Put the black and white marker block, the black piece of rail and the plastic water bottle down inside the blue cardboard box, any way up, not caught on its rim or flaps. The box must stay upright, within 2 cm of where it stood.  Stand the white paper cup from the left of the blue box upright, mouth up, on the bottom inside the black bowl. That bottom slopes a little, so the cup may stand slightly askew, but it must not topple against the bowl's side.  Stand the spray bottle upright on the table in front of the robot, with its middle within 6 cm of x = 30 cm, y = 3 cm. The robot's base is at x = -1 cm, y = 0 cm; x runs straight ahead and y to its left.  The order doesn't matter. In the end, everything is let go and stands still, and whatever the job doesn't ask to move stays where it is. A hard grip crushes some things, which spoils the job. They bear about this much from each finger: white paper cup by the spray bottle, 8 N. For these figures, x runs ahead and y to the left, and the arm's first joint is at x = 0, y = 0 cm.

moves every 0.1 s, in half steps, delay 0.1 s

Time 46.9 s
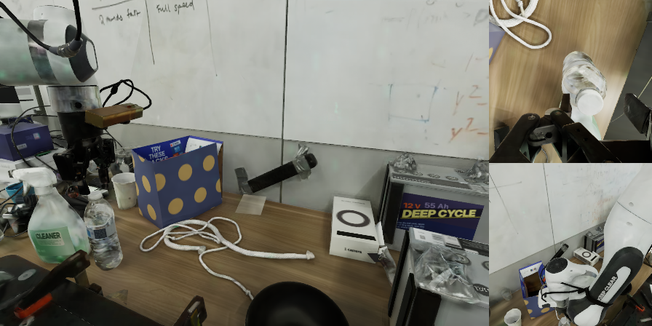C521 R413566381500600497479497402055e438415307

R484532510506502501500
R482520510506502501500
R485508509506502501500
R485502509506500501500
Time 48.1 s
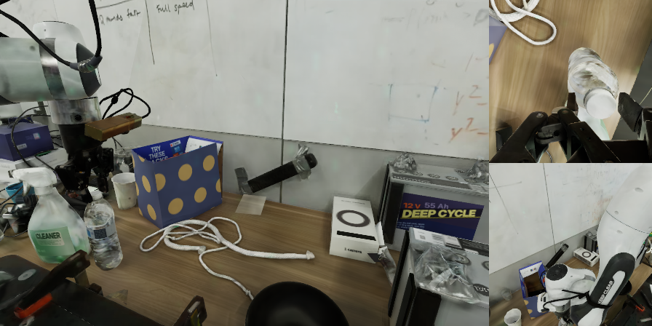C521 R411571383500600500479500402040e439418313

R502500496500500500465
R502498496500500500471
R502498496500500500471
R502498496500500500471
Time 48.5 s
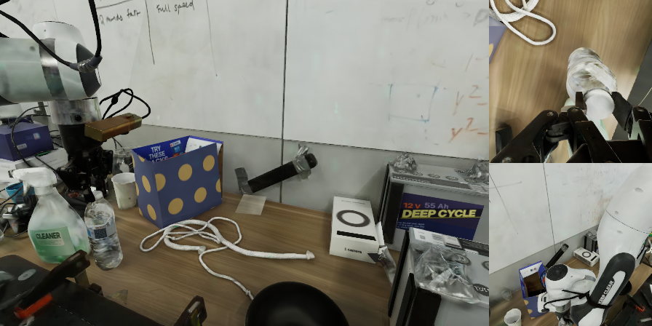C521 R411571383500600500479500402030e439418313

R502498496
R502498496
R505474498
R507448499
R512406503
R516372507499494497490
R521340516499488497490
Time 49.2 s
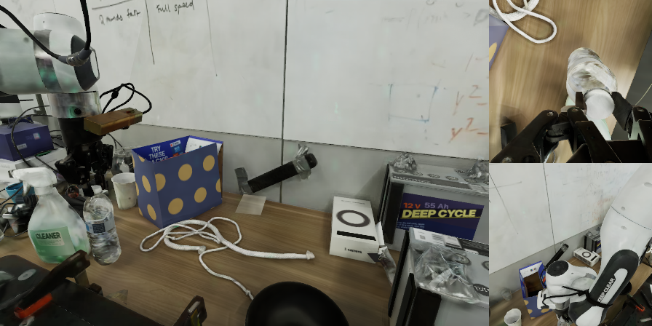C521 R412565384498600500477500403030e438416308

R522320525498482495490
R519308541499478497490
R514304552498474499490
R510308561497472501490
